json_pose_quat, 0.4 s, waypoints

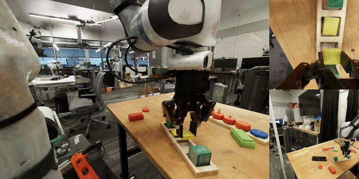R 344 -182 54, -2 0 -100, 84 -54 -2, 32. Camera 63 -300 237, 63 75 -21, 76 -65 -3
{"arm": {"position": [0.344, -0.182, 0.054], "rotation": [0.008, -0.878, -0.478, 0.009], "gripper": 0.032}}

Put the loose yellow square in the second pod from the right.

{"arm": {"position": [0.345, -0.184, 0.038], "rotation": [0.002, -0.879, -0.476, -0.002], "gripper": 0.000}}
